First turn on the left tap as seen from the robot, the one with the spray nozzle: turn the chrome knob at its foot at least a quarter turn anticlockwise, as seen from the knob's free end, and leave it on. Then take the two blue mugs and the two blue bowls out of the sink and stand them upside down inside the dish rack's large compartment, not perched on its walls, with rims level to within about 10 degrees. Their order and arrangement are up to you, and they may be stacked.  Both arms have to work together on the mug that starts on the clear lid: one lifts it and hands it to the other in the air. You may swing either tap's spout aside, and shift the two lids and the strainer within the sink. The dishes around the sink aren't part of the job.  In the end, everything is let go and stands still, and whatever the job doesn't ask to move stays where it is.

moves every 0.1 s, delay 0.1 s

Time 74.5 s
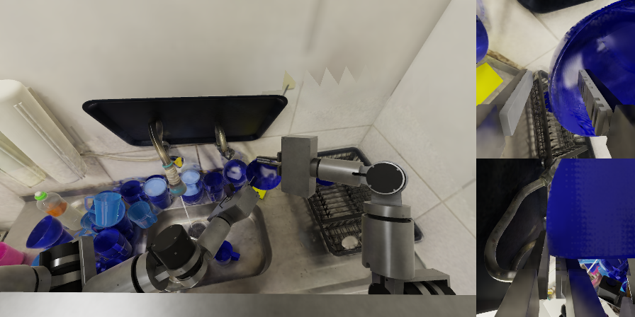C549 R512613349425541552504581442004e576627265 L508630343546518587556418487033e411627265 E500548

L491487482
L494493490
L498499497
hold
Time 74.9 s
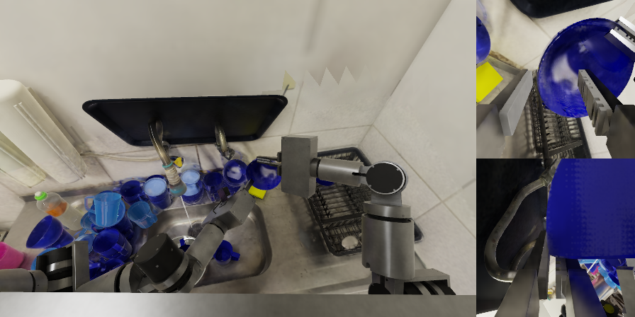C549 R512613349425541552504581442004e576627265 L505626337547518587556418487033e409628263 E500548

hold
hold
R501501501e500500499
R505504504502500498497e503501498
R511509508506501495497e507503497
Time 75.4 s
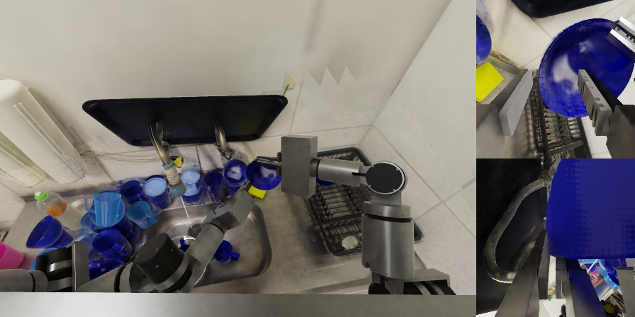C549 R512613349426541553505582443004e577627264 L505626337547518587556418487033e409628263 E500548

R517514511508501493497e511505495
R523519514510500491497e514506495
R528523516512500488497e517506494
R532526517513500486497e519507493
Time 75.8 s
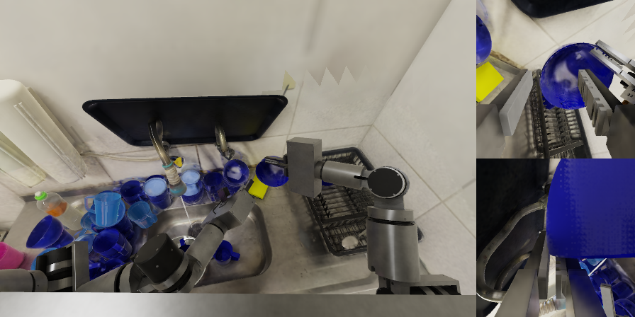C549 R521620355431542559515588454004e581629262 L505626337547518587556418487033e409628263 E500548

R537528517513499484497e521507491
R542529517514499483497e522507490
R545530516515499481497e524507488
R548531514514499480497e525506487
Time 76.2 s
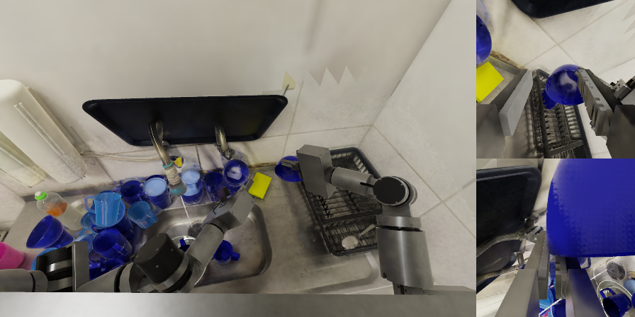C549 R537632362441545567539588474004e590632258 L505626337547518587556418487033e409628263 E500548

R550530513513499479497e525505487
R551529511513499478497e525504486
R551527508513498477497e525503486
R551525506511497477497e524502486
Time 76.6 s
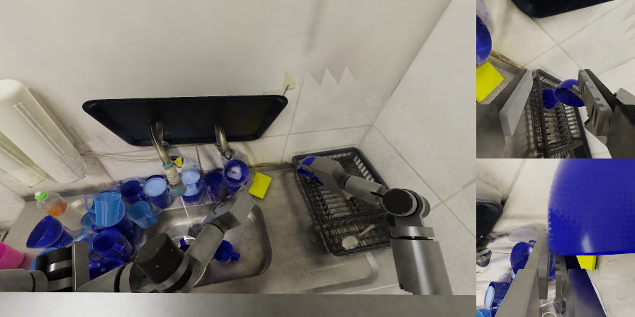C549 R558644367455548575566574492004e600634252 L505626337547518587556418487033e409628263 E500548

R549522504509498478497e522500488
R545519502508498479497e520500487
R541516501507497481497e518499488
R536513500506498484497e516499490
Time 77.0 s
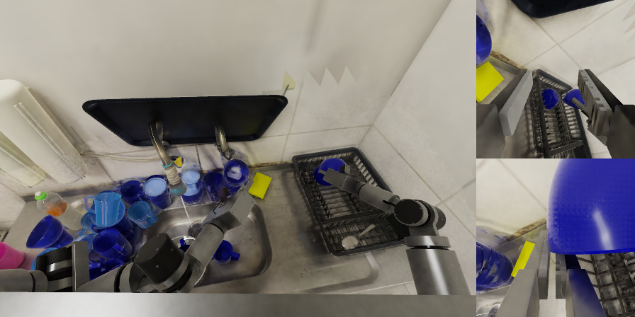C549 R577653368468550580587549504004e609634247 L505626337547518587556418487033e409628263 E500548

R529510500505498487497e513499491
R521507500503498490497e509499494
R512503500501500494497e505499497
R505501500e502499498
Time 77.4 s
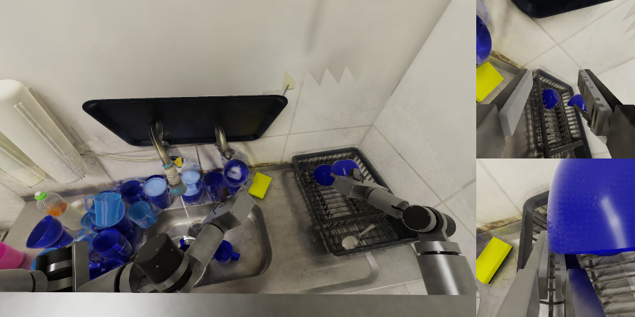C549 R588657368475551582594533509004e614634244 L505626337547518587556418487033e409628263 E500548

hold
hold
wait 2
L493510504496497500500e501500498
L474539513486489501500e502501495
